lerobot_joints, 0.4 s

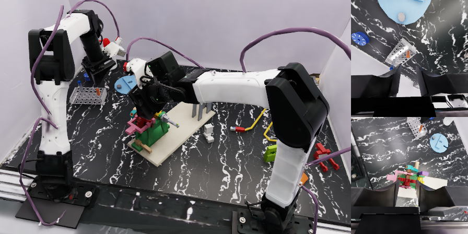R joints 60 96 72 -10 -3 -11, 240 110 172, 36 74 -57, 93 -35 13, 49. L joints 6 126 117 -74 5 45, 429 360 110, 14 -7 -99, -63 -77 -3, 44. Camera -351 -97 716, 71 13 -69, 18 -98 0
{"right_j1.pos": 60.1, "right_j2.pos": 96.3, "right_j3.pos": 71.8, "right_j4.pos": -10.5, "right_j5.pos": -3.4, "right_j6.pos": -10.8, "right_grip.pos": 54, "left_j1.pos": 6.4, "left_j2.pos": 126.4, "left_j3.pos": 117.5, "left_j4.pos": -74.4, "left_j5.pos": 4.9, "left_j6.pos": 44.9, "left_grip.pos": 49}

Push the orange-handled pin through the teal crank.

{"right_j1.pos": 60.1, "right_j2.pos": 96.3, "right_j3.pos": 71.8, "right_j4.pos": -10.5, "right_j5.pos": -3.4, "right_j6.pos": -10.8, "right_grip.pos": 55, "left_j1.pos": 4.6, "left_j2.pos": 129.3, "left_j3.pos": 119.2, "left_j4.pos": -76.0, "left_j5.pos": -0.3, "left_j6.pos": 48.5, "left_grip.pos": 48}
